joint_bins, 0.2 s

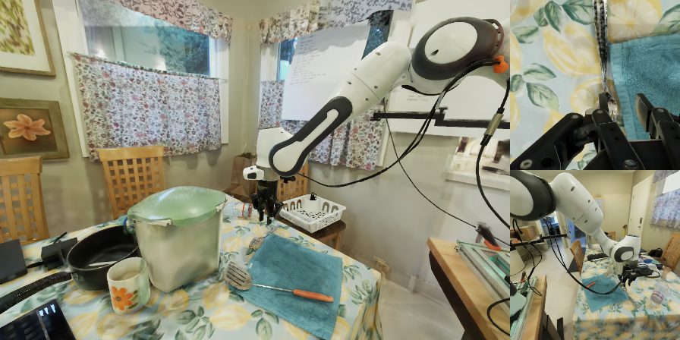R joints -20 49 11 -90 -15 140 -75, 682 -130 90, 1 -2 -100, -96 27 -2, 29. Camera 454 524 481, 38 -88 -27, -92 -40 4

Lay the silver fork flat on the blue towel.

127 131 128 132 128 127 125 87
